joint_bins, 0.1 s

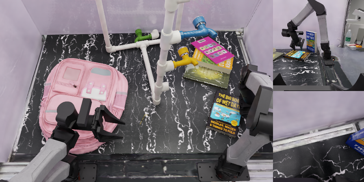R joints -18 100 60 -48 33 85, 267 -454 21, -13 -53 -84, -97 24 0, 71. L joints -17 44 13 30 79 1, 119 95 172, -11 -99 -1, -99 11 2, 52. Camera -175 17 953, 51 2 -86, 0 -100 -3

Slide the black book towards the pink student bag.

130 129 131 127 119 123 248 128 128 128 128 128 128 180
